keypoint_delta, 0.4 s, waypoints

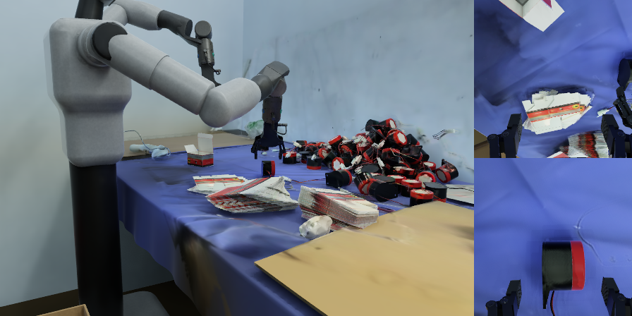R 102 242 1343, -2 91 41, 100 1 4, 72. L -91 84 1471, 11 96 -24, 99 -10 4, 72. Camera 314, 0 18 98, 100 0 0

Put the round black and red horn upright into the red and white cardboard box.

R501538524502506484502506484 L500500500500500500500500500
